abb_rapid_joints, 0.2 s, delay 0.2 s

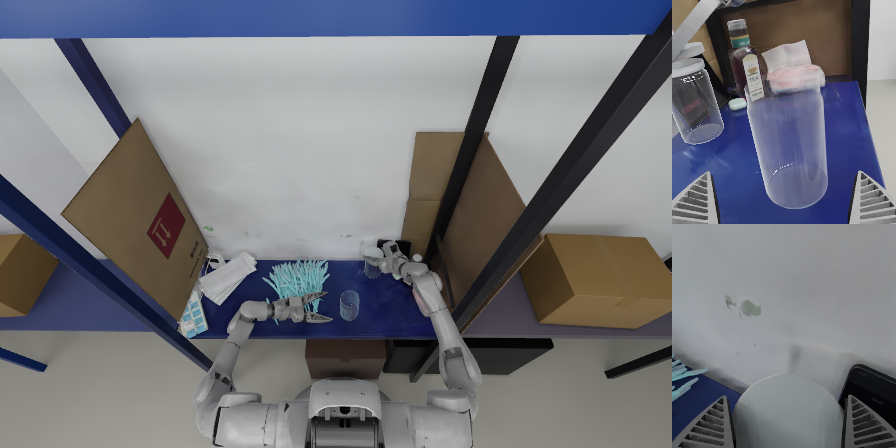R joints -27 -30 -18 -96 26 -55 16, 714 -143 180, 69 39 -61, 49 -87 -1, 86. L joints 41 37 22 -71 -16 -18 -63, 492 68 98, 25 -90 -37, -97 -21 -13, 106. Camera -74 7 1358, 63 2 -77, 2 -100 -1
T_ROB_R: MoveAbsJ [-26.5,-29.8,-17.5,-95.9,26.0,-55.4,16.3], vmax, fine, tool0;
T_ROB_R: g_MoveTo 86.0;
T_ROB_L: MoveAbsJ [40.7,37.0,22.0,-70.8,-15.9,-17.8,-63.4], vmax, fine, tool0;
T_ROB_L: g_MoveTo 106.4;

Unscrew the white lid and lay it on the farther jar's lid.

T_ROB_R: MoveAbsJ [-25.8,-28.5,-18.1,-93.7,25.1,-54.3,14.8], vmax, fine, tool0;
T_ROB_R: g_MoveTo 75.9;
T_ROB_L: MoveAbsJ [37.8,40.4,27.2,-70.6,-17.9,-19.4,-61.6], vmax, fine, tool0;
T_ROB_L: g_MoveTo 106.2;
